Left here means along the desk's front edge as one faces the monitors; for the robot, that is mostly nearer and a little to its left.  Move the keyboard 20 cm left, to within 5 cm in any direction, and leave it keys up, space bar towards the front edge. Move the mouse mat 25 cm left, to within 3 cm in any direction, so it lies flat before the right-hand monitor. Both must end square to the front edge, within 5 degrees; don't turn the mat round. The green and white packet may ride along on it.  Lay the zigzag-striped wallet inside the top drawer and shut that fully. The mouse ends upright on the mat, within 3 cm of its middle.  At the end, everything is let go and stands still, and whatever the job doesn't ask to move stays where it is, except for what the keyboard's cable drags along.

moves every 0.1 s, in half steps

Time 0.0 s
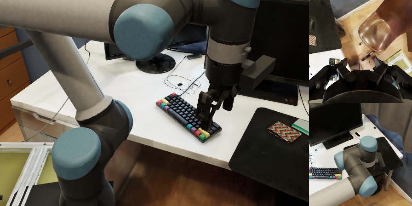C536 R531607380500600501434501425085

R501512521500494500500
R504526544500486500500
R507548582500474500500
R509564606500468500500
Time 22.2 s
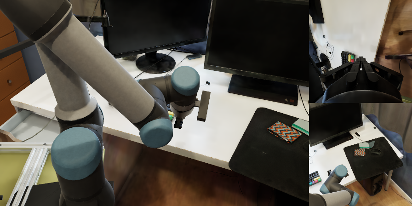C536 R521667450504585552477551417001

R604508396533496487499
R603508398531496489499
R603508398531496489499
R604508396531496489499
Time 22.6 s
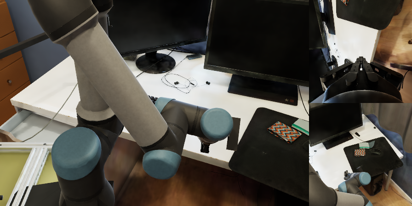C536 R541668431508573568483569429001

R604508396533498487499
R604508396533498487499
R604510396533498487499
R602520399536498490499
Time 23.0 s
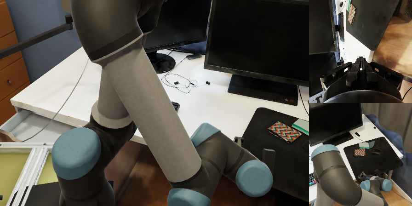C536 R560669412511556582490583445001

R600528405539498490499
R595552417546502490499
R592568425551504489499
R578580442553506491514
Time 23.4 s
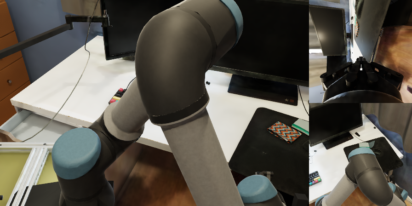C536 R577679397515528595495596473001

R567580453550506491505
R539570480539506492526
R518562496531506493516
R502542507519504495531
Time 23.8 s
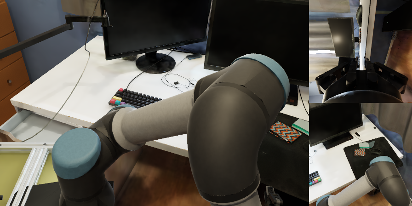C536 R584691394519503598499600497023

R502534507515504497520
R501518506506502499511
R500510503
hold
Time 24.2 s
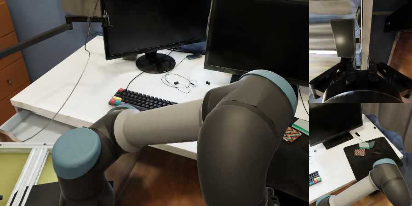C536 R584694394521499598500600501038

hold
hold
R502500514
R505500527
R506502541503500500500
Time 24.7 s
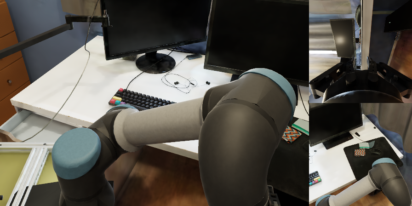C536 R585694397521499598500600501038

R508502545
R508502545
R509500540
R505500529
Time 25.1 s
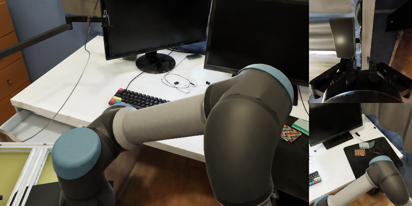C536 R586694404521498598500600502038

R503500522
R501500511
R501498506
R500498503500500500481
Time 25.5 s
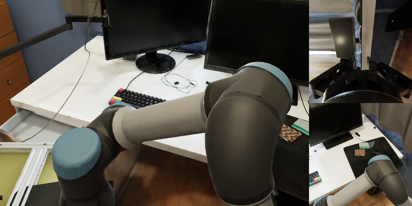C536 R587694406521498598500600502038

R499500502500498500481
R499500502500498500462
R499500502500500500476
R500500503500500500481
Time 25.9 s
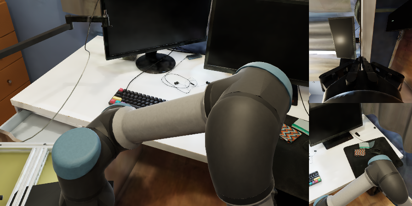C536 R587694407521498598500600502005

R500500500500500500495
hold
hold
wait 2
R493498502
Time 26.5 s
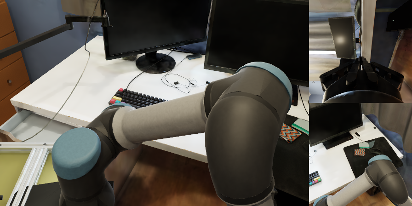C536 R586694407520498598500600502004

R486498505
R473496509500498500496
R464498510
R453496514498496499496
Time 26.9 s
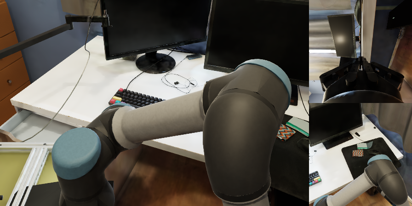C536 R581694409519498598500600502004

R450498515498496499496
R446496517500494500496
R445498515
R444498517500494500496
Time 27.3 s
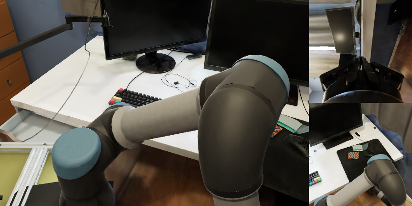C536 R571694412516498599500600502004

R444498517
R442498518498494499496
R442498518500496500496
R442498518500494500496
